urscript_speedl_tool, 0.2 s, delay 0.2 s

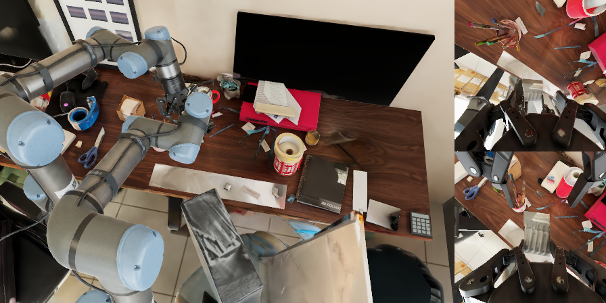R -114 1122 709, -13 96 24, 87 0 50, 56. L -147 1084 778, 21 90 -38, 87 0 49, 88. Camera 1326, 0 86 51, 100 0 0

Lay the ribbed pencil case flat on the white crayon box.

speedl(in_tool([0.000, 0.000, 0.000, 0.00, 0.00, 0.00]), a=5) # right
rq_move(209) # right
speedl(in_tool([0.006, -0.009, 0.030, 0.00, 0.00, 0.00]), a=5) # left
rq_move(35) # left
